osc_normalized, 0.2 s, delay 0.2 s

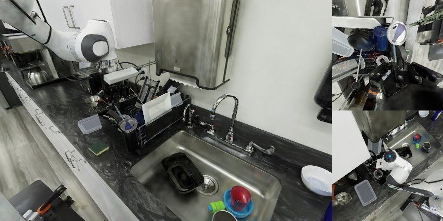R 503 103 378, 0 1 -100, -98 19 0, 23. Camera 67 -451 742, 72 46 -51, 52 -85 -3

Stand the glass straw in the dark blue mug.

[0.000, 0.000, 0.000, 0.000, 0.000, 0.000, 1.00]
